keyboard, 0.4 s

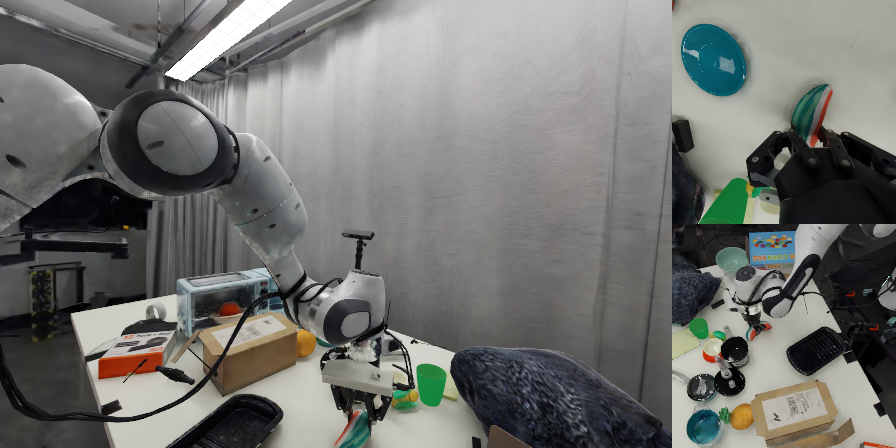R 67 472 585, 0 100 0, -95 0 31, 40. Camera 496, 0 4 100, 100 -3 0

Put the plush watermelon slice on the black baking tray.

> a1 r19 x40
